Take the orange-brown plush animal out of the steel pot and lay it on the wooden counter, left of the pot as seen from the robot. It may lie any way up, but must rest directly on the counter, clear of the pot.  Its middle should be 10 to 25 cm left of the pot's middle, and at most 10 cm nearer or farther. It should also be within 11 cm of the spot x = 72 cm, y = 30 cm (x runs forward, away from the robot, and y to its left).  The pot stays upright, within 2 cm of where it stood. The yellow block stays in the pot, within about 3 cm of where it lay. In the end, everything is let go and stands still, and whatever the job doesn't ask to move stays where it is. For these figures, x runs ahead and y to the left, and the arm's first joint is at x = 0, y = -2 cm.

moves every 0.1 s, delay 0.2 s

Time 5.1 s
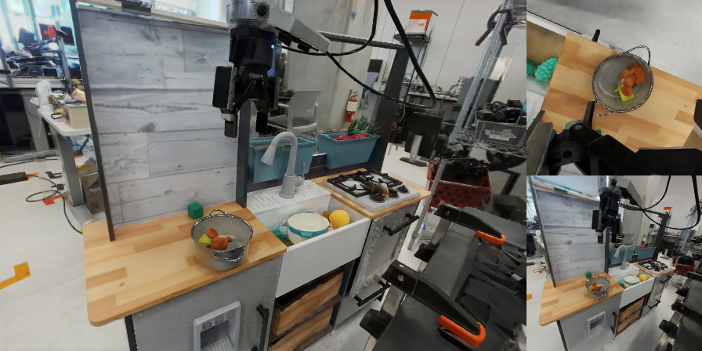C523 R494538360502600491447494415088e579415306

R482560497504496501500e476541501
R488548496504497502500e482533499
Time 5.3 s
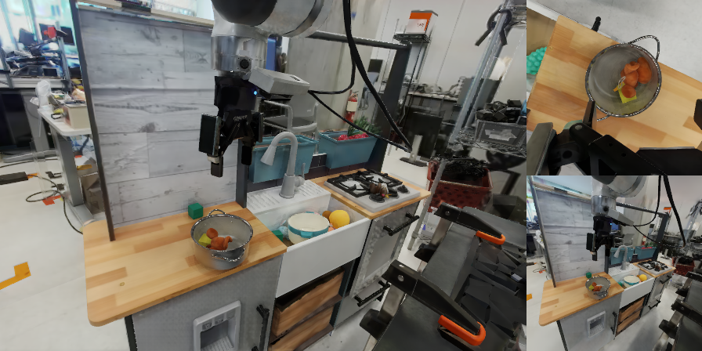C523 R489555360502600495450497413088e572425307

R493535498503497501500e488524499
R496519499e494514499
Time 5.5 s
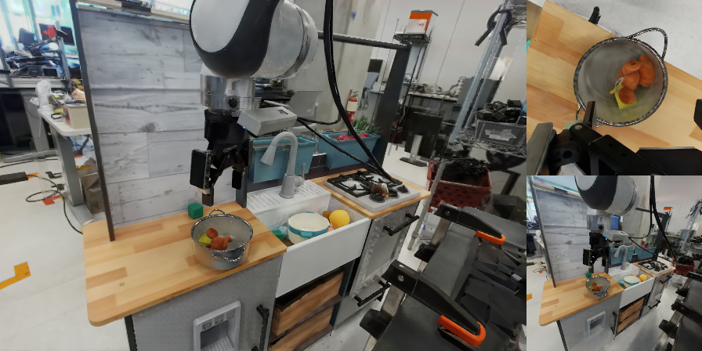C523 R486567359501600498453499412088e567433308

R497505501e498506500
R498498502
